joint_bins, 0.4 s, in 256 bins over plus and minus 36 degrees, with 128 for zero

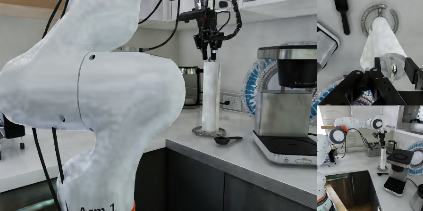R joints 16 31 -27 -62 11 98 26, 733 -34 311, 11 -8 -99, 56 83 0, 41. Camera -304 -214 312, 92 35 -18, 35 -94 0

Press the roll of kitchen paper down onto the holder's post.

136 107 124 125 120 111 131 231
